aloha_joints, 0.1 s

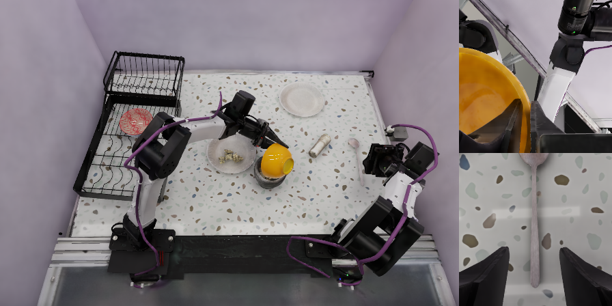R joints -42 64 33 -15 -33 -28, 264 -430 99, 79 2 -61, 1 -100 -1, 43. L joints -39 120 79 2 65 -103, 259 -125 174, -31 -91 -26, 66 -41 63, 8. Camera -195 32 942, 49 1 -87, 4 -100 1
[-0.687, 2.087, 1.387, 0.033, 1.126, -1.803, 0.09, -0.726, 1.120, 0.575, -0.258, -0.570, -0.491, 0.50]

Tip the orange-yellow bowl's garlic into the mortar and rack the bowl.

[-0.702, 2.050, 1.483, -0.201, 1.066, -1.675, 0.00, -0.726, 1.120, 0.575, -0.258, -0.570, -0.491, 0.50]
